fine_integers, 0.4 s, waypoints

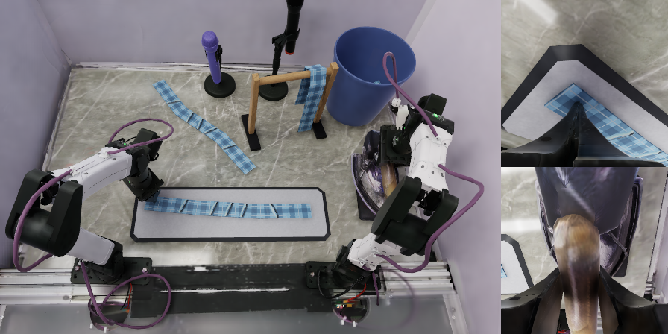R 285 -423 142, 37 2 -93, -3 -100 -3, 37. L 206 230 25, 14 10 -98, 69 -72 3, 0. Camera -217 -6 980, 49 -4 -87, 1 -100 6
28489,-42334,14223,-30568,533,-5840,3679,20567,23033,2490,-28645,-11567,-2653,0

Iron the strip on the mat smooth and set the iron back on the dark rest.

28956,-42722,14974,-30703,455,-6436,0,19915,23404,1892,-28398,-11538,-2353,0
